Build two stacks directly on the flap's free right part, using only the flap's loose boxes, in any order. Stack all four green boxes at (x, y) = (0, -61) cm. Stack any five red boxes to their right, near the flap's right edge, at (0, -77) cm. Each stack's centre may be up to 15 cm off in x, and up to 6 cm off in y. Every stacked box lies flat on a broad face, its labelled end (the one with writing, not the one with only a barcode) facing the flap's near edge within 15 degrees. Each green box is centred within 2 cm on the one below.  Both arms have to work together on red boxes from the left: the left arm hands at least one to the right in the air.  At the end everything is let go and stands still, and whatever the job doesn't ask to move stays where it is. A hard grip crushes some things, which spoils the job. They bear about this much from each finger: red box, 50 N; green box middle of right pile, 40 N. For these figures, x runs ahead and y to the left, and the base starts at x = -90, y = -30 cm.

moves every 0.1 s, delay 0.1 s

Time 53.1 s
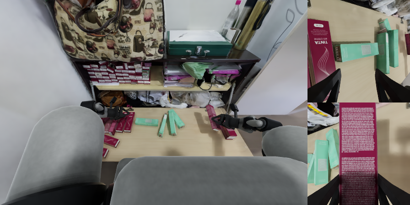C546 R598645351454565560584554506048e594600245 L450649364568564537572433484048e435591270

R512502501498500492500 L471504502500499510500
R512501501498501491500 L475505501499499510500
R512502500498500490500 L475506501499499511500
R512500500498500491500 L473506500499499512500
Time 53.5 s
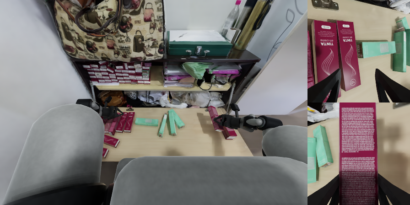C546 R601646351461571559589546504048e595599246 L440650365559572538580442485048e433589271

R510499501499500493500 L480503501499500509500
R511500501498500490500 L485504500499499512500
R513502501497500486500 L485504500499499517500
R510500501498501490500 L492502500499499512500
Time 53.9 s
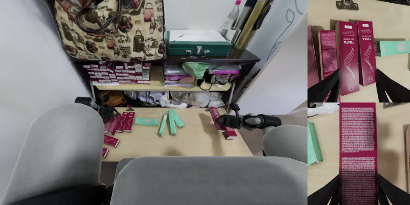C546 R605647351469577556594535503048e596598246 L432651366545580538589456487048e432587271

R510498501498501490500 L493504498498499511500
R511500501497501488500 L492505497498499514500
R508499502498500490500 L497503499499500511500
R509498501498500489500 L497504499499499512500
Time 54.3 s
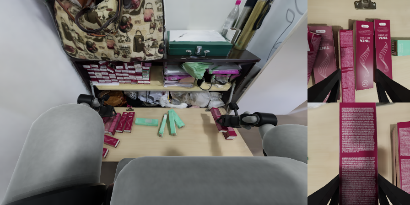C546 R607648351480582554597523501048e596597247 L427650366529588538596473489048e432588271

R512499500497500486500 L494505498498498517500
R509499501497500486500 L497504499498499517500
R510498501497501486500 L498504499499499516500
R508497501499501491500 L497503499499499509500
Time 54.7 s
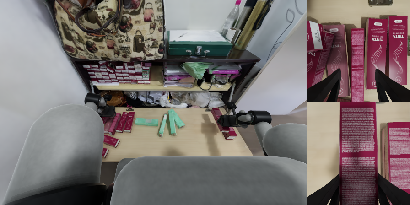C546 R610649351497587549600504500048e597597248 L424651366505593536600498492048e435590271

R505497502500500497500 L501503498
R504498501 L501501498
R504498501 L500502498
R504498501 L500502499
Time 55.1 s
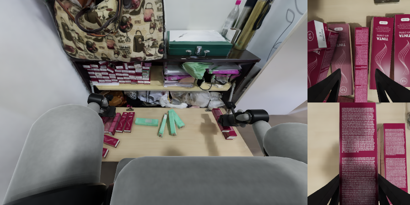C546 R611649351498587549600502500048e597597249 L424652366504593536600499492048e436591271

R504498500
R503499501 L501502499
R502500500 L501502499
hold
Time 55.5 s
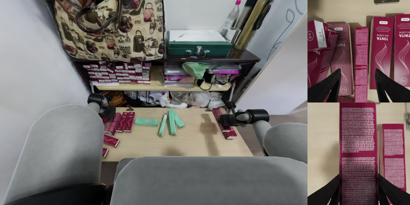C546 R611648351499587549600501500048e597597249 L424652366504593536600499492048e436591271

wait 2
R508503500 L503503501500500503500
R516505500 L506506502499500506500
R520506500 L508513505498501506500
R520504501 L507518506498500505500
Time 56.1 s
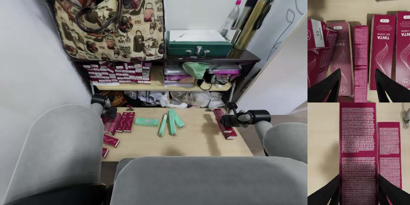C546 R615650351499587549600501500048e599595249 L426654365499594534600504491048e438592272

R519504501 L501516509500500503500
R519504501 L501515510
R516504502501500499500 L499515509
R514505502 L500515508
